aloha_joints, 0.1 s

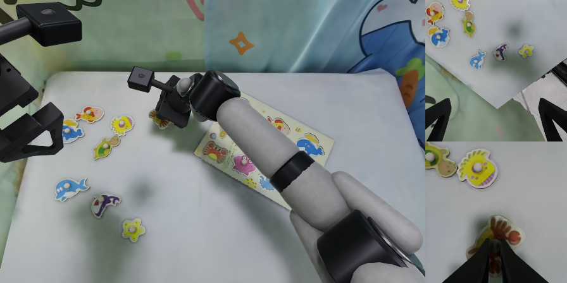R joints -38 13 -43 -75 -2 40 -54, 545 26 58, 10 52 -85, 96 -26 -5, 11. L joints -101 42 -80 -92 82 81 -23, 398 148 316, -2 -3 -100, -69 -72 3, 89. Camera 251 -48 607, 37 -7 -93, -5 -100 6
[-1.757, 0.725, -1.396, -1.605, 1.425, 1.415, -0.401, 0.99, -0.662, 0.220, -0.750, -1.307, -0.039, 0.703, -0.938, 0.12]

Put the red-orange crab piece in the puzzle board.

[-1.757, 0.725, -1.396, -1.605, 1.425, 1.415, -0.401, 0.99, -0.659, 0.375, -0.779, -1.445, 0.016, 0.684, -0.987, 0.00]
